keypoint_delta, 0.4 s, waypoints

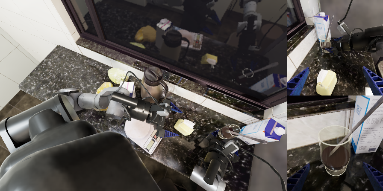R 443 763 92, 66 34 67, 72 0 -70, 103. L 156 605 136, 93 28 -24, -25 1 -97, 102. Camera 837, 0 91 41, 100 0 0

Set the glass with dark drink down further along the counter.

R537519541497501502503499496 L500500500499500496501500505
